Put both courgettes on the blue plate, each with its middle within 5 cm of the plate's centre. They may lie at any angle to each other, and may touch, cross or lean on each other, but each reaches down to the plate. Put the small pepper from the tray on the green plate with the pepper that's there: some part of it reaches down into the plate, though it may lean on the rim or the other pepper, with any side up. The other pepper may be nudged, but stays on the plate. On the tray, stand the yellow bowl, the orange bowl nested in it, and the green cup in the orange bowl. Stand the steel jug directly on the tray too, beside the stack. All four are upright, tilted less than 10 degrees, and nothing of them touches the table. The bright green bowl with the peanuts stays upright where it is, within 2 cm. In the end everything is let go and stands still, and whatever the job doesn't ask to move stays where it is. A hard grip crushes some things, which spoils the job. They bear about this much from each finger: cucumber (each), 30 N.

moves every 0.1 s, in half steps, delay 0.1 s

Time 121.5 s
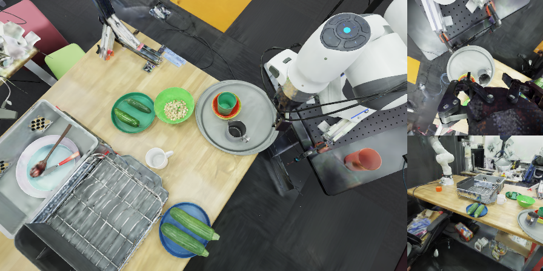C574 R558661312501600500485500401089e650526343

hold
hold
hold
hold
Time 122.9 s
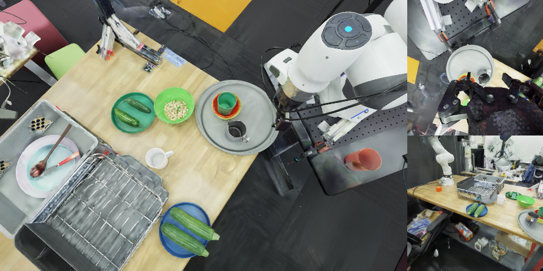C574 R558661312500600500485500401089e650526343

done
